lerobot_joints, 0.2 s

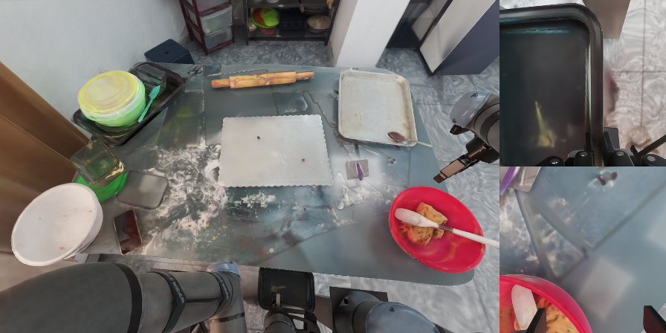R joints -111 -105 -104 -75 96 -52, 421 -551 117, -18 18 -97, 49 -84 -25, 87. L joints -164 -104 -152 -12 100 16, 0 -45 -45, 17 0 -98, -98 0 -17, 12. Camera 70 4 773, 47 9 -88, 9 -99 -5
{"right_j1.pos": -110.6, "right_j2.pos": -105.2, "right_j3.pos": -103.8, "right_j4.pos": -74.5, "right_j5.pos": 96.1, "right_j6.pos": -52.5, "right_grip.pos": 100, "left_j1.pos": -164.3, "left_j2.pos": -104.0, "left_j3.pos": -151.6, "left_j4.pos": -11.7, "left_j5.pos": 99.9, "left_j6.pos": 15.6, "left_grip.pos": 14}

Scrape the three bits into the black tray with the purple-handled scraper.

{"right_j1.pos": -100.0, "right_j2.pos": -102.3, "right_j3.pos": -113.2, "right_j4.pos": -59.2, "right_j5.pos": 93.0, "right_j6.pos": -30.2, "right_grip.pos": 99, "left_j1.pos": -164.3, "left_j2.pos": -104.0, "left_j3.pos": -151.6, "left_j4.pos": -11.7, "left_j5.pos": 99.9, "left_j6.pos": 15.6, "left_grip.pos": 0}
